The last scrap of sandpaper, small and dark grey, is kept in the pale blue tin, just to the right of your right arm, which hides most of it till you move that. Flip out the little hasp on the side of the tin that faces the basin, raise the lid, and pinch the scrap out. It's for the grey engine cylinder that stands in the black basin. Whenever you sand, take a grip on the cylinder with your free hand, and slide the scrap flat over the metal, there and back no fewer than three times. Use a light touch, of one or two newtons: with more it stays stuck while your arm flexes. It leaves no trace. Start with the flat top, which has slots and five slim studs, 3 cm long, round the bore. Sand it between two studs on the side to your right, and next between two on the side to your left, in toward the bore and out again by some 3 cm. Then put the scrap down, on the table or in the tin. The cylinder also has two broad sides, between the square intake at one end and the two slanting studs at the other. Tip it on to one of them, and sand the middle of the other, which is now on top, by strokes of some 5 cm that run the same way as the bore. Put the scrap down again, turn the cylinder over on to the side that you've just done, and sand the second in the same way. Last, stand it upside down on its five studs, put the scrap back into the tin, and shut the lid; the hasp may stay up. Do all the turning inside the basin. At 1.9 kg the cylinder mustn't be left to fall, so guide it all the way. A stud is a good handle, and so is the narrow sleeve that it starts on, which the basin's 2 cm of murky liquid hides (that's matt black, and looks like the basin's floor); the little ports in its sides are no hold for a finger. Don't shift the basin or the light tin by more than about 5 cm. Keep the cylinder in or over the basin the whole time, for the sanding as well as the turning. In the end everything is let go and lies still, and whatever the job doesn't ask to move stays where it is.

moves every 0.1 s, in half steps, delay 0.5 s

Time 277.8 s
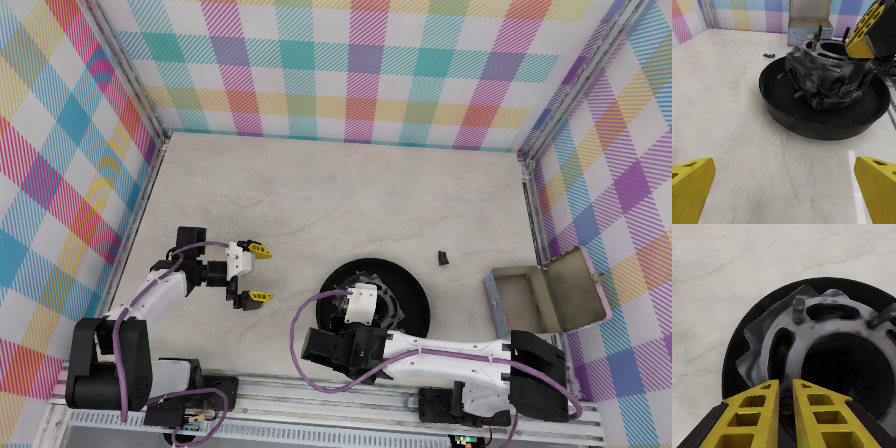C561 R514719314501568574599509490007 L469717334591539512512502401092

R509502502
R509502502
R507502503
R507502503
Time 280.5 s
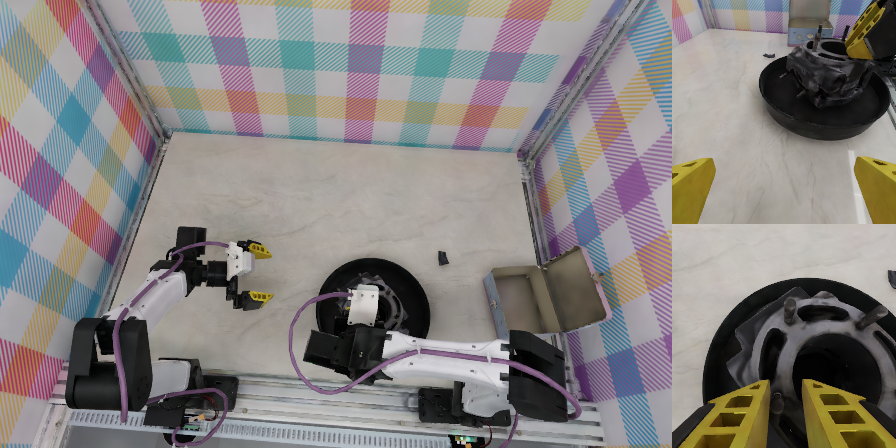C561 R517719313506568573600501491019 L469717334591539512512502401092

R522494490461474475500
R520484496453470479500
R522476498450466483500
R517470493447460492500
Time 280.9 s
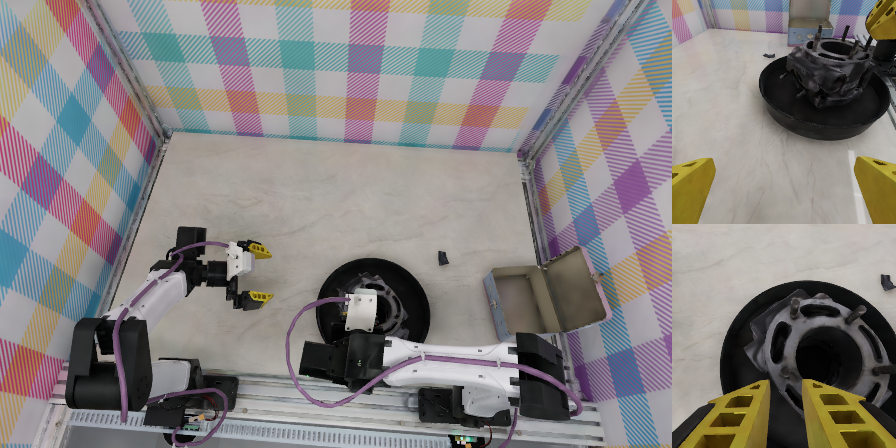C561 R516712308506569572600499494019 L469717334591539512512502401092

R512464489447454498500
R504466489449450508500
R496472489452446513500
R493482487457442519500
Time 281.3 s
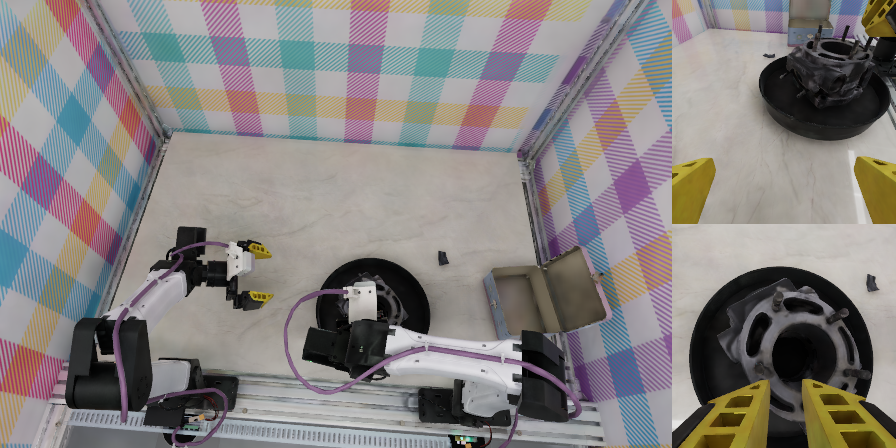C561 R521712309512578561598483502019 L469717334591539512512502401092

R489486486460438524500
R485486487465436531500
R482486489470436536500
R478484490477434541500
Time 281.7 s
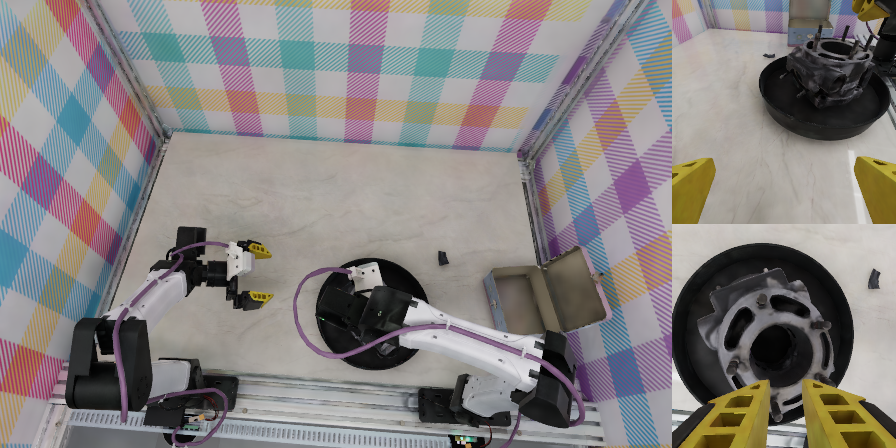C561 R526709311510590543596479520019 L469717334591539512512502401092

R476484492482434544500
R473482495489434549500
R469476500496434554500
R464468505505434558500
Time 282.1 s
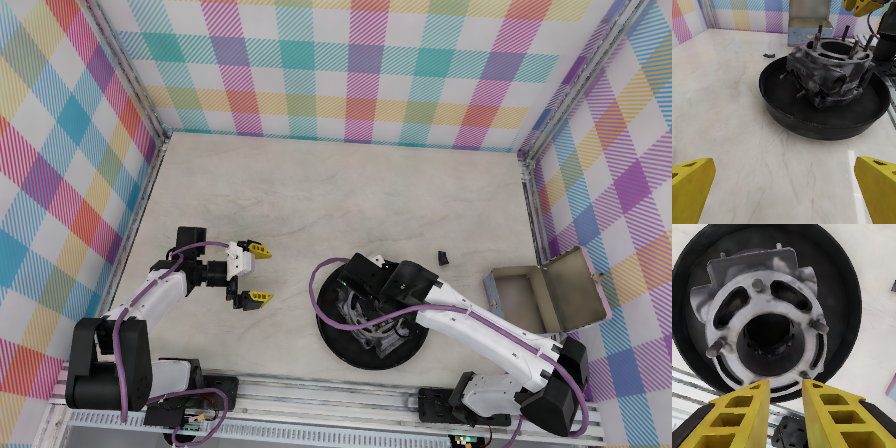C561 R531708312500597524590489543019 L469717334591539512512502401092

R461462510514436560500
R458458516524438561500
R459456522530440561500
R460460526539442562500
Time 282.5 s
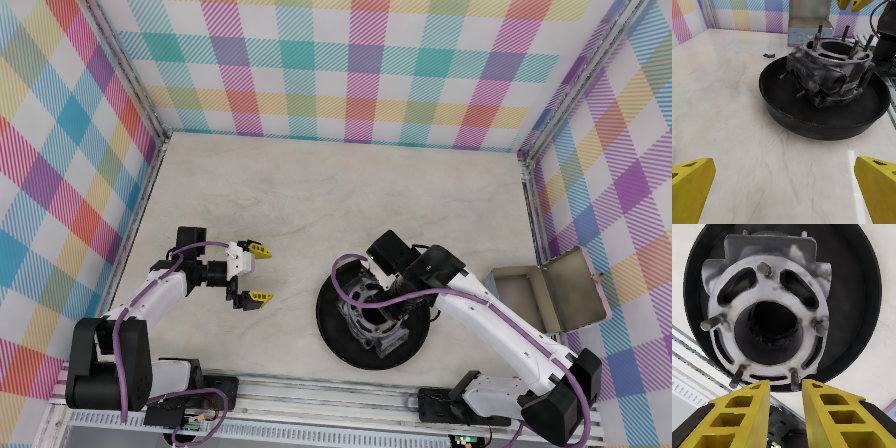C561 R535708313486598510578505562019 L469717334591539512512502401092

R463464530542444561500
R467472527548444560500
R468474527554446559500
R474474525560448558500
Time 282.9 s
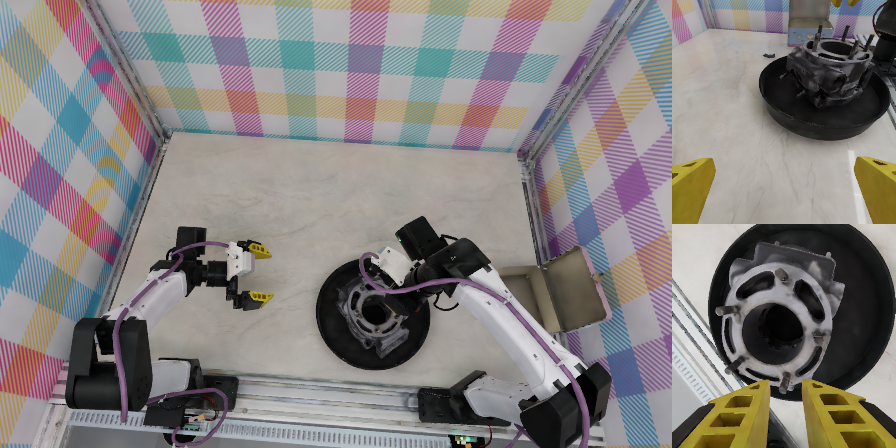C561 R536707315467594505561518577019 L469717334591539512512502401092

R477468527564450555500
R470460522556460546500
R471460518546470538500
R474462511537478532500
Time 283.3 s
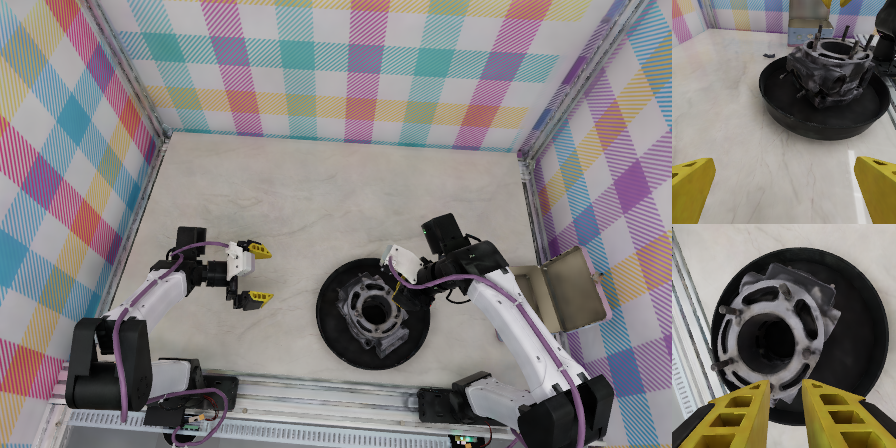C561 R538709319449586506543519588019 L469717334591539512512502401093

R482468510528484529500
R485472507525488526500
R485474505523490524500
R485474505523490524500
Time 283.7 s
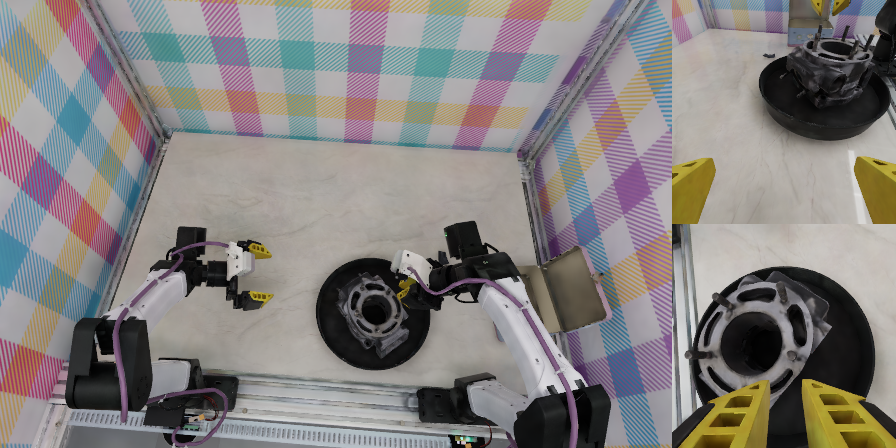C561 R540711321436576511528510596019 L469717334591539512512502401093

R483470505523490524500
R479468506521490524500
R477466507521490522500
R475464507521490522500
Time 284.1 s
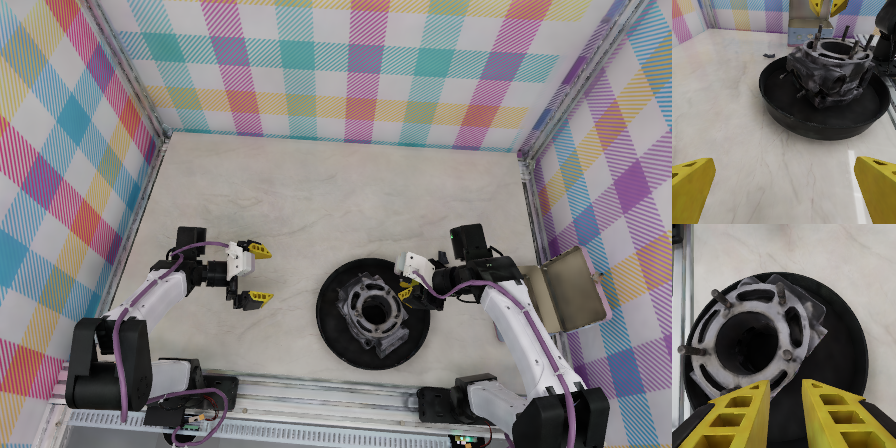C561 R541712322433573513525506597019 L469717334591539512512502401093

R475464507521490522500
R475464507521490522500
R476464505520490520500
R478466504518490519500
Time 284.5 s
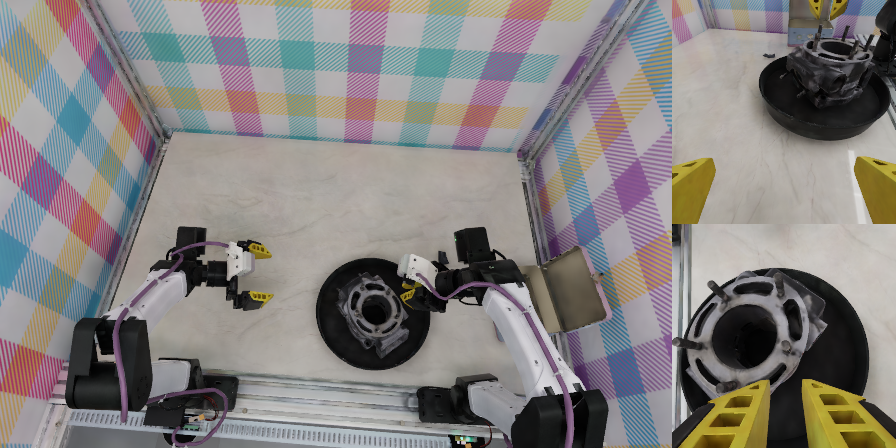C561 R542714322433573514525505597019 L469717334591539512512502401093

R480474504513492516500
R486484503507494513500
R490490500502496508500
R494494499
hold
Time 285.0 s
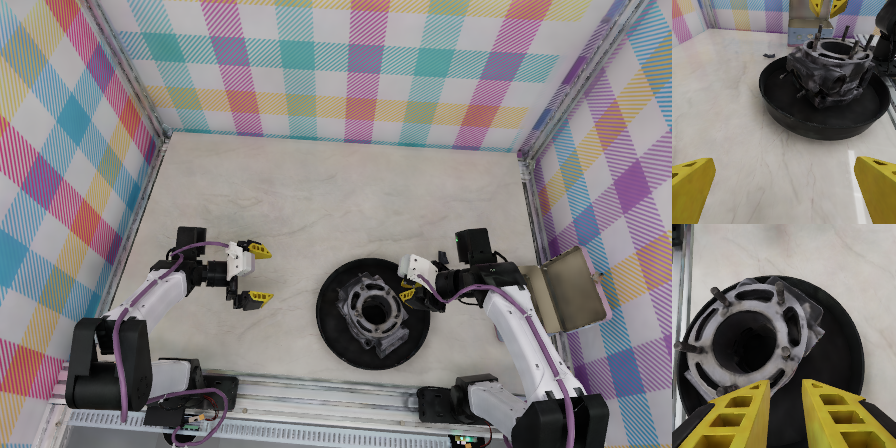C561 R541712322430570516524501597019 L469717334591539512512502401093

hold
hold
hold
R490516502
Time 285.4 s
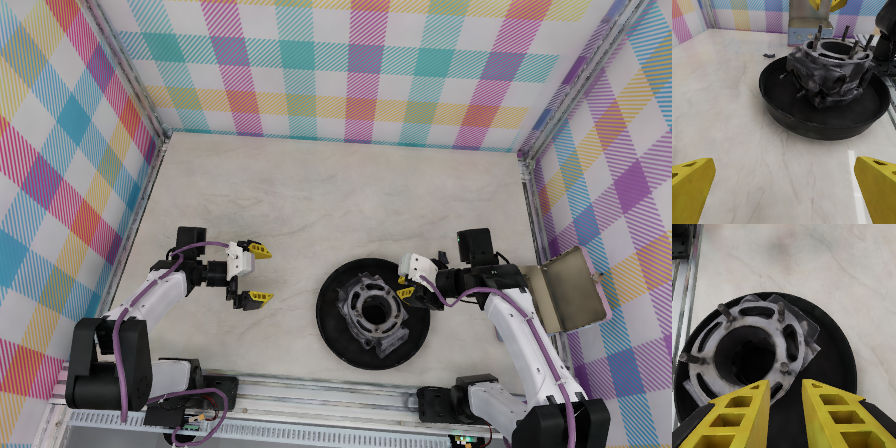C561 R539709323426565517521498598019 L469717334591539512512502401093

R483528505498500500500
R479540506
R481540508494502501500
R488528511
R488526512496504499500
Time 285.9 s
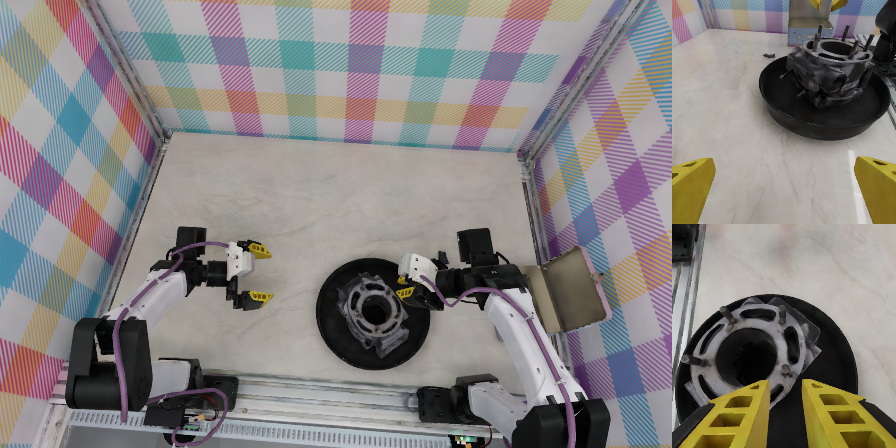C561 R539709323425564517521498598019 L469717334591539512512502401093

R487524509
R487528505493502497500
R489530506493504497500
R489530506493504497500
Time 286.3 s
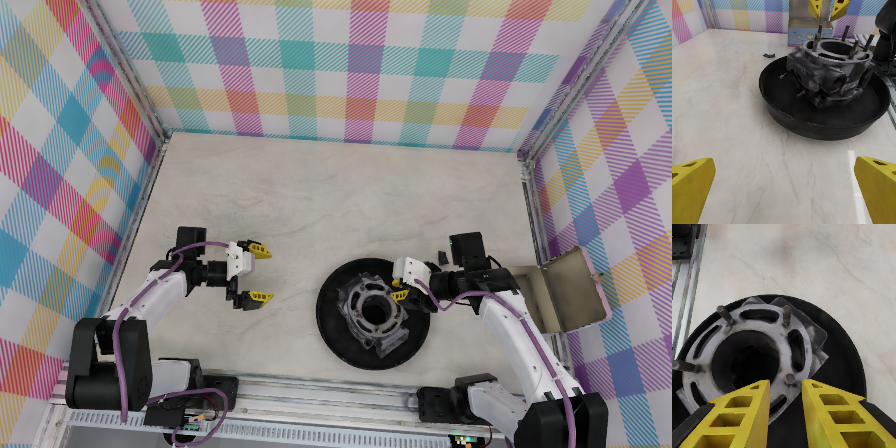C561 R536713323424563516519498598019 L469717334591539512512502401093

R489532506493504495500
R493526507495504495500
R497522507495504495500
R503520506495506495500
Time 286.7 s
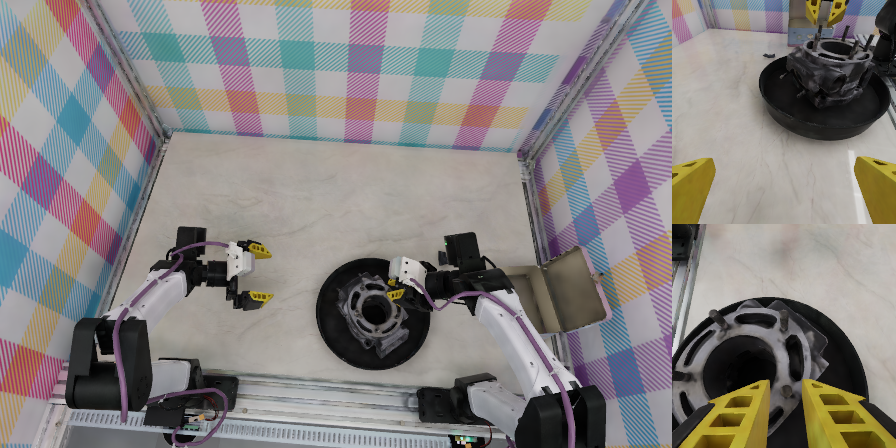C561 R534714324423562516518498598019 L469717334591539512512502401093

R503520504495506493500
R502520502495506493500
R502520502495504493500
R504518501495504495500
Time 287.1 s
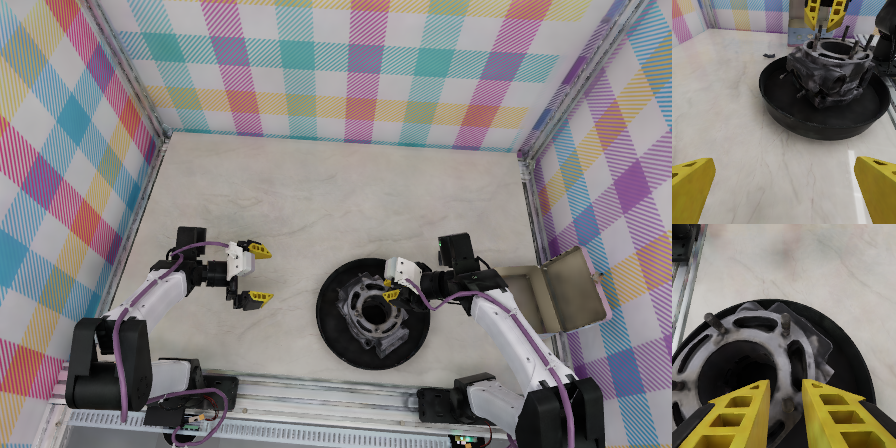C561 R532716324422561515518498598019 L469717334591539512512502401093

R505512503497504496500
R502506502
hold
hold
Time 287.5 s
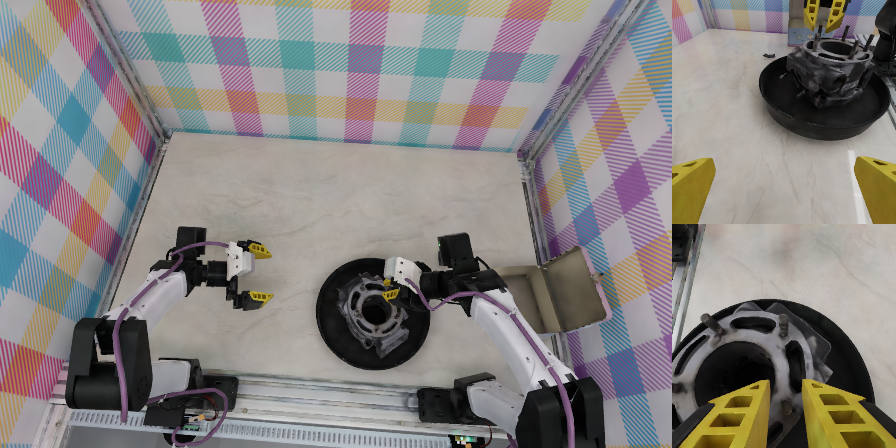C561 R532717324423562515518498598019 L469717334591539512512502401093

hold
hold
hold
R498500498500498500481
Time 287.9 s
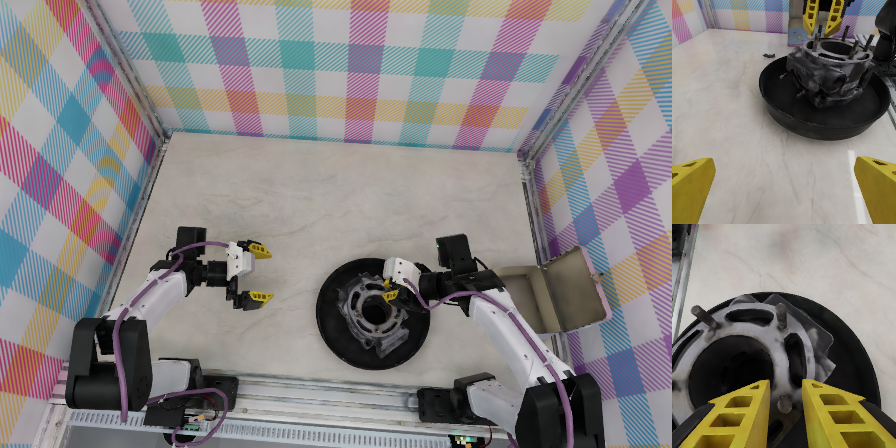C561 R533719324424564516520500598019 L469717334591539512512502401093

R498500498500500500481
R498500498500500500493
R498500500500500500494
R508508509500508492494
R520516517499516484494
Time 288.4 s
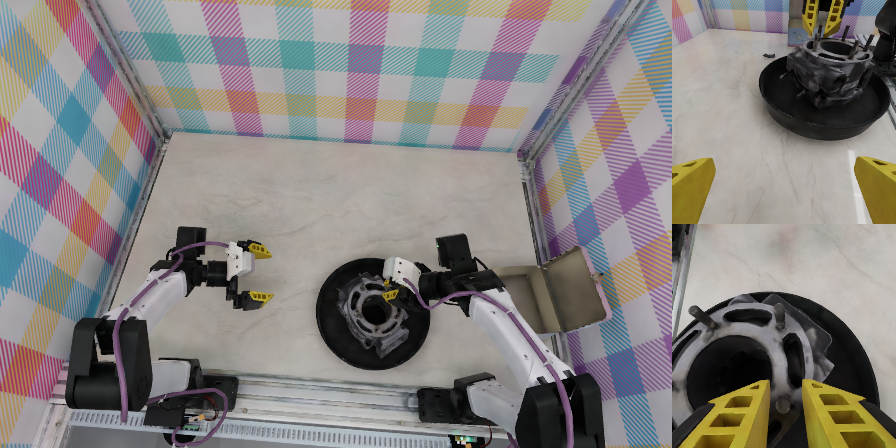C561 R533719325425564516520500598013 L469717334591539512512502401093

R511508512508516476494
R501498504518514468494
R492490500527514462494
R492486502531514461494
R495484507531518461494
R496482511532520463494
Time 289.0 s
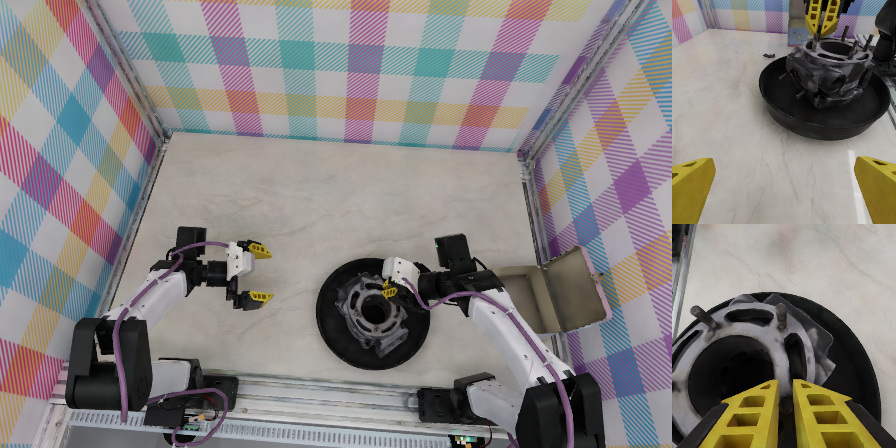C561 R532719325425564516521500598007 L469717334591539512512502401093

R494478511534520465494
R492476514536518466494
R492476512530514474494
R496478513523510483494
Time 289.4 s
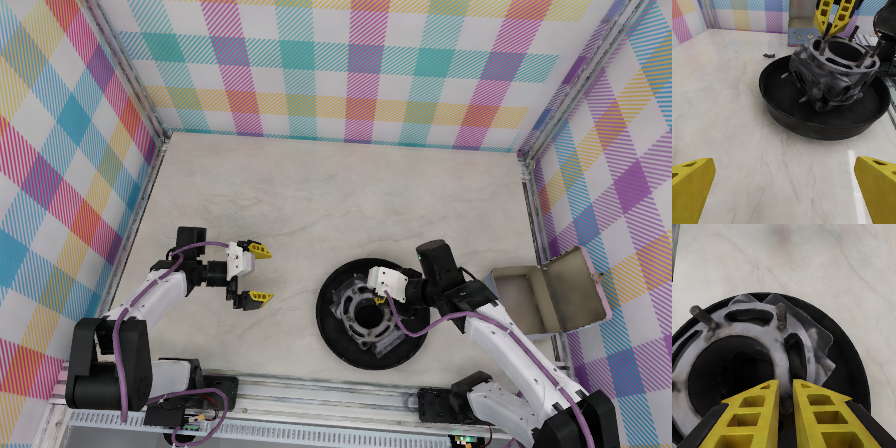C561 R527717321434571524518485597007 L469717334591539512512502401093

R499478515518508488494
R499478515515506491494
R496478513513504493494
R494478511511502496494
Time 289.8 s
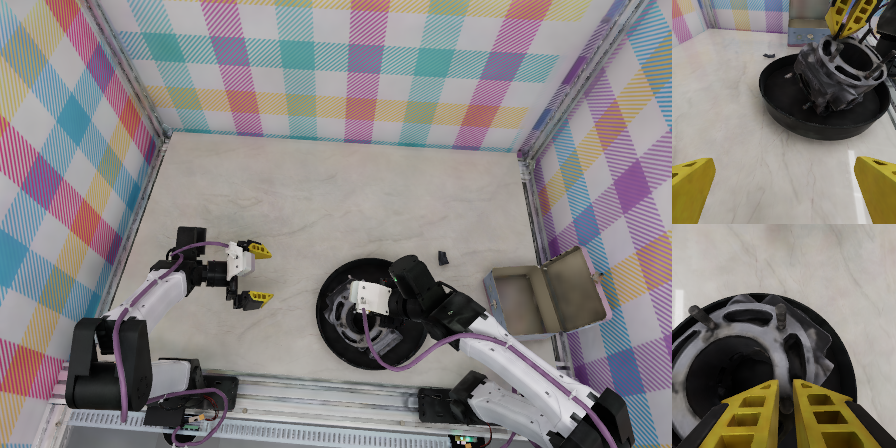C561 R522715318445577533515470594007 L469717334591539512512502401093

R492476510509502496494
R492476510509502496494
R492474512508502498494
R495470515508504500494
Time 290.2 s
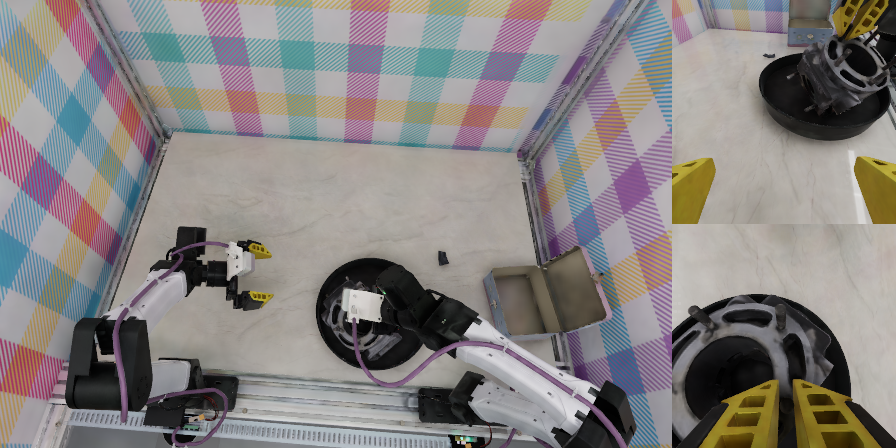C561 R520715316449577537512464592007 L469717334591539512512502401093

R497470515507504503494
R497470515507504503494
R497470517507504503494
R497470517507504503494
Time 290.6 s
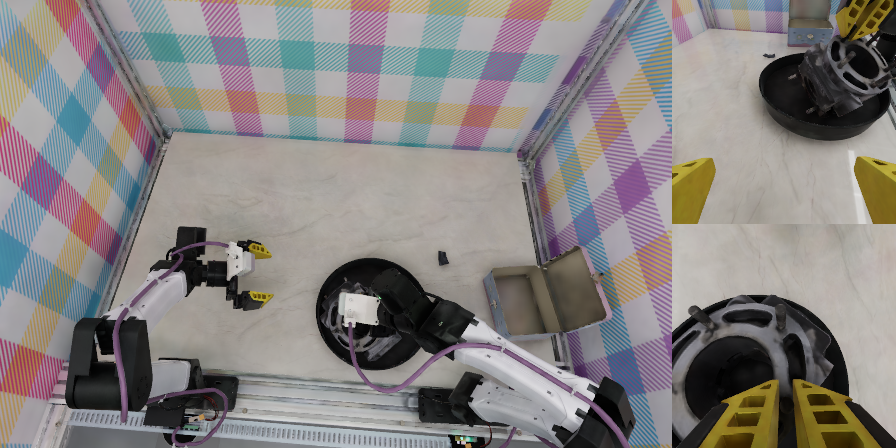C561 R519715315450578538510462592007 L469717334591539512512502401093

R497470517507504503494
R497470515507504503494
R497470515507504505494
R497472515507504505494
R497472515507504507494
R492472514507502507494
R488472512508502509494
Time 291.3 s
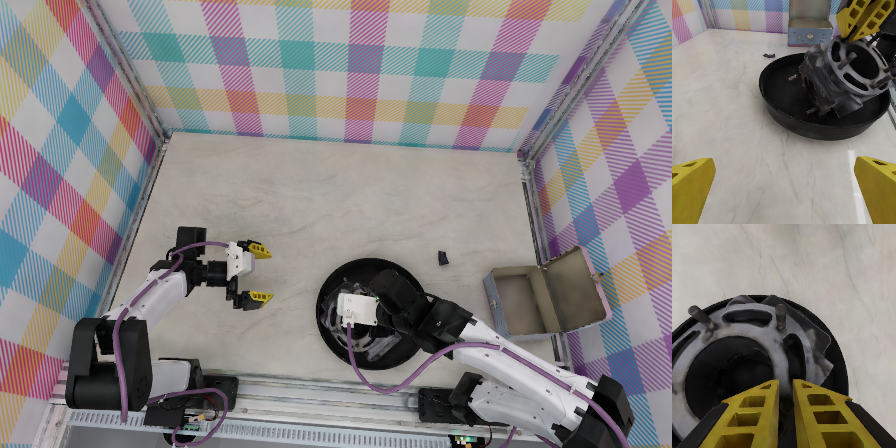C561 R519715315451579538509462592007 L469717334591539512512502401093

R488472512508500511494
R486472513508500511494
R484472511508500511494
R484474511508500511494
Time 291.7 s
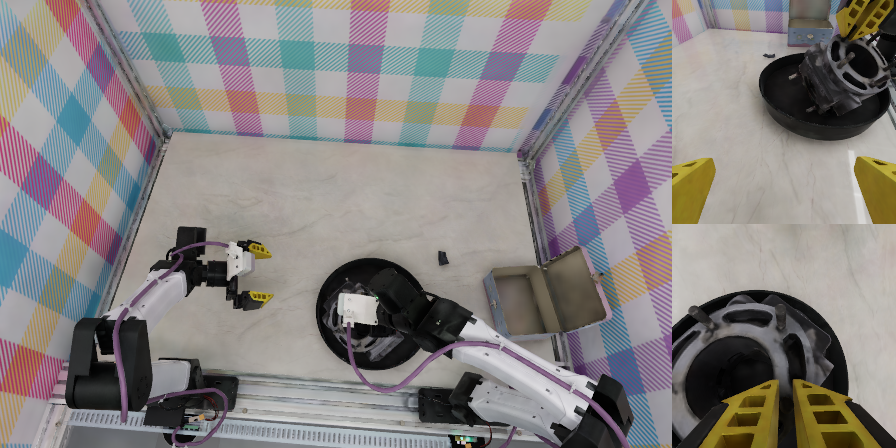C561 R520715315453580538509462592007 L469717334591539512512502401093

R484474511508500511494
R486474511508500511494
R486474511508500511494
R486474511508500511494
R486474511508500511494
R486476511508500511494
R486476511508500511494
R486476511508500511494
R486476511508500511494
R486476511506500511494
R485476509506500511494
R485476509506498511494
R485476509506498511494
R485478509506498511494
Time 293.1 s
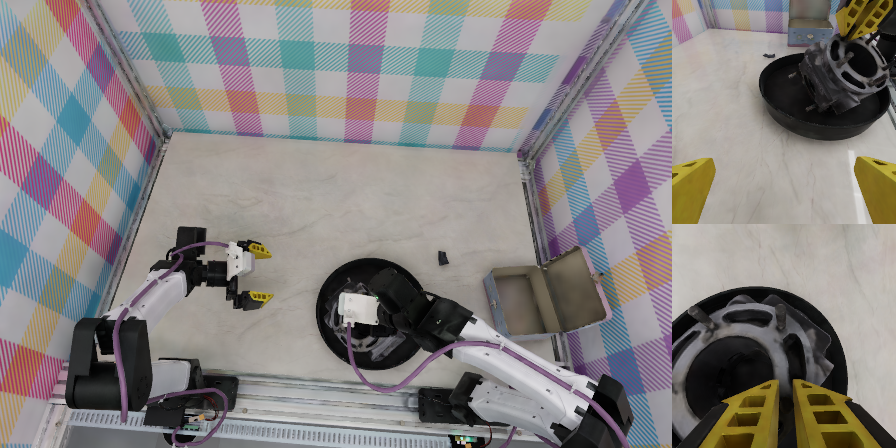C561 R520715316455581538509462592007 L469717334591539512512502401093

R485478509506498511494
R485478507506498511494
R483478507506498511494
R483478507506498509494
R485480507506498509494
R487484507506500509494
R489488506505500507494
R489492508505500505494
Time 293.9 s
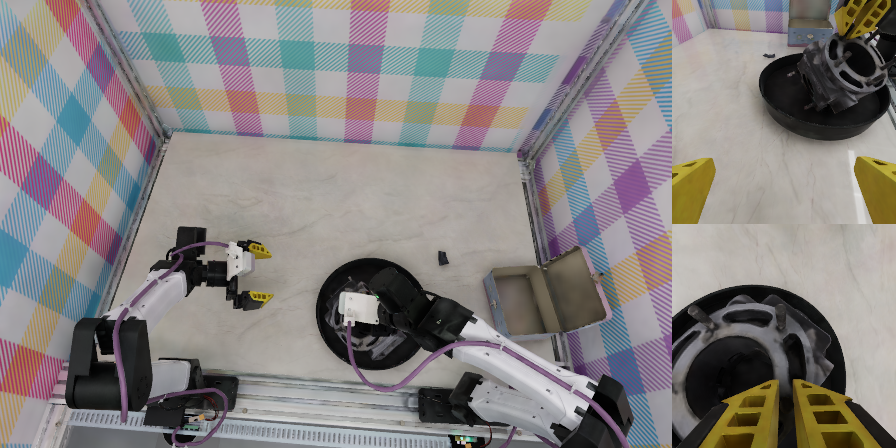C561 R521715316455580539510461592007 L469717334591539512512502401093

R489494508505500505494
R489494508505500505494
R489494508505500505494
R489494508505500505494
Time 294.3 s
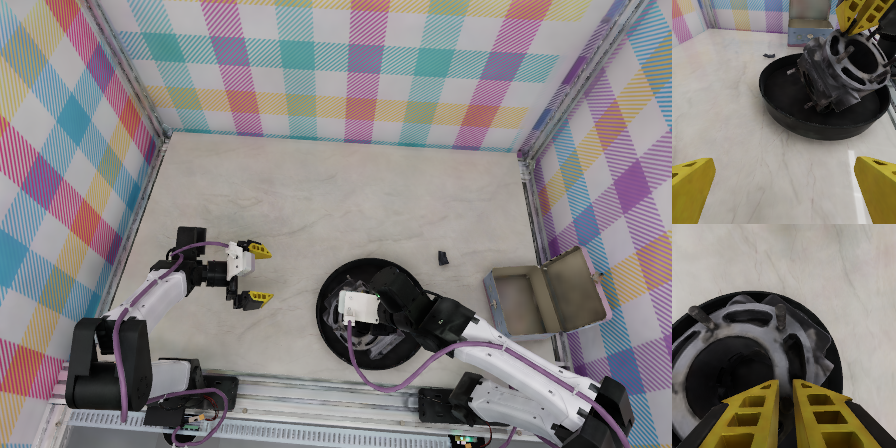C561 R520713316453579539510461591007 L469717334591539512512502401093

R489494508505500505494
R492494510505500505494
R492494510505500505494
R495490505503494504494
R496488501500488502494
R504486509500486502494
R510484520503486504494
R517480535505490505494
R519476547507492507494
R521476553508492509494
R521476553508492509494
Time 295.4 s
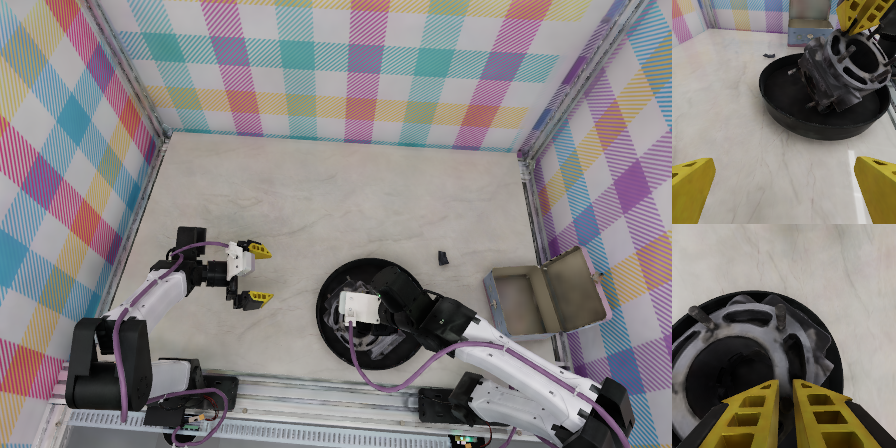C561 R520713316453580537508462592007 L469717334591539512512502401093

R515480548505492507494
R508486543503494507494
R497488535502492508494
R488490531500492508494
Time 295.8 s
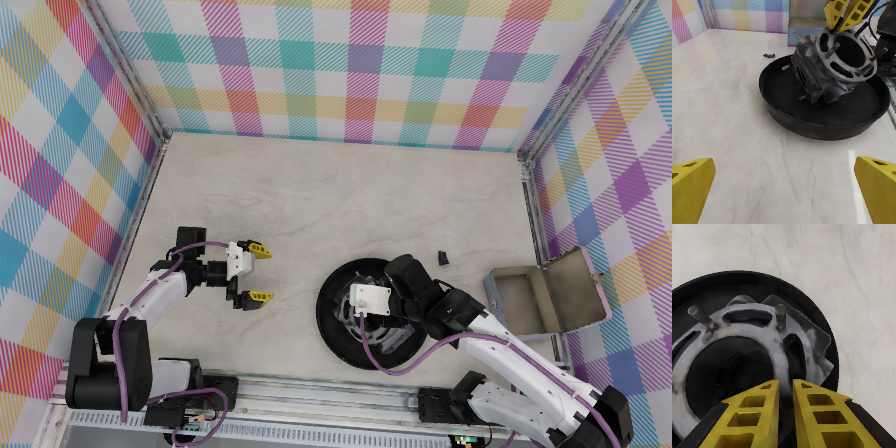C561 R527714321454581537509463592007 L469717334591539512512502401093

R478496523500488510494
R472500516500488510494
R473508509498488511494
R475516507498490509494
